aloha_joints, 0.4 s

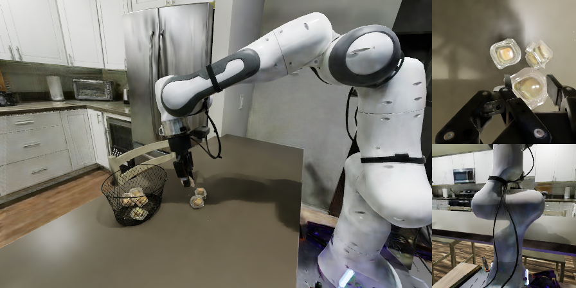R joints 11 14 -2 -105 6 102 -14, 528 111 73, -30 4 -95, -35 93 15, 47. Camera 223 559 408, 40 -85 -34, -89 -44 7
[0.186, 0.245, -0.026, -1.834, 0.103, 1.786, -0.249, 0.53]

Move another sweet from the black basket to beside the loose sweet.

[0.184, 0.241, -0.030, -1.858, 0.133, 1.807, -0.213, 0.53]
